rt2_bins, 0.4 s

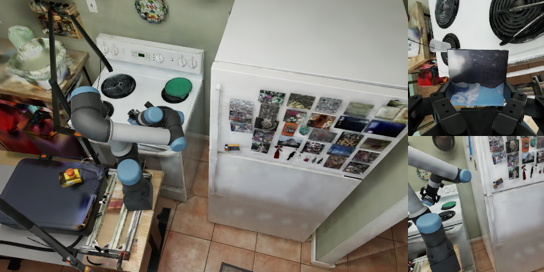R 24 283 249, -46 48 -75, 65 -39 -65, 72. Camera 326 -713 1481, 4 58 -81, 100 -6 0

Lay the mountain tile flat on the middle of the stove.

0 129 128 128 128 129 127 75
